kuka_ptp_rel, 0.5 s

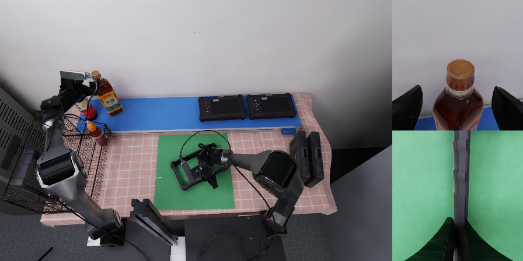R joints 50 102 -54 1 45 -64, 183 -58 33, 0 1 -100, 92 40 0, 5. L joints 25 102 -82 -79 38 88, 518 385 292, 91 -20 -37, -22 -98 -1, 65. Camera -140 -20 965, 51 -1 -86, -5 -100 -2

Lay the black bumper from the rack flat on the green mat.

R: PTP_REL {A1 -0.11, A2 -0.23, A3 0.12, A4 0.07, A5 -0.15, A6 -0.17}
R: GRIP(35.0)
L: PTP_REL {A1 -1.58, A2 2.76, A3 -2.92, A4 0.13, A5 -1.35, A6 -0.47}
L: GRIP(65.6)
